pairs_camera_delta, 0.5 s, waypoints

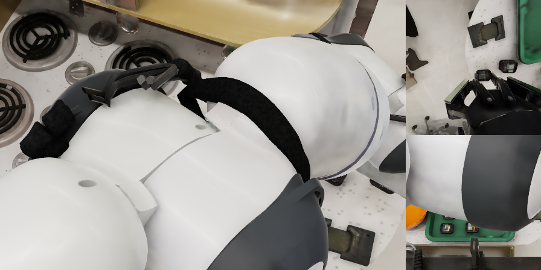R 287 65 1005, 1 47 88, -83 -49 27, 43. Camera 954, 0 -48 -88

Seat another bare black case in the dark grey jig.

position x=-85 y=+73 z=-53 rotation rx=-0.9 ry=-8.4 rz=-14.0 grip=-10
